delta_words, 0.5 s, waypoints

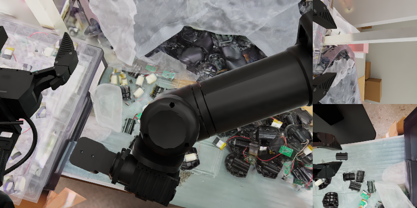R -13 704 47, 0 100 1, 37 -1 93, 32. L -210 493 297, 9 29 95, 99 1 -10, 108. Camera 750, 0 95 30, 100 0 0

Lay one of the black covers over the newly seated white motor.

R left 1 down 20 away 4 tipaway 0 open 2
